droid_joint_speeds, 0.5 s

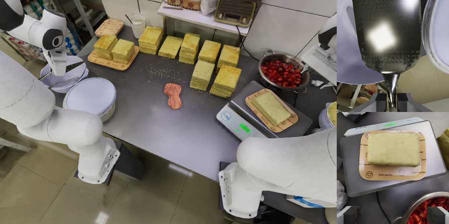R joints -11 -4 -17 -132 2 121 -113, 419 -558 282, -9 11 -99, 78 62 0, 73. L joints 3 1 32 -140 42 123 92, 308 658 214, -44 38 -81, -65 -76 0, 11. Camera -124 -42 802, 46 10 -88, 19 -98 -2

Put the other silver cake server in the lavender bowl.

[0.00, 0.00, 0.00, 0.00, 0.00, 0.00, 0.00, 0.02, 0.06, 0.52, 0.05, 0.37, 0.03, 0.00, 0.02, 1.00]
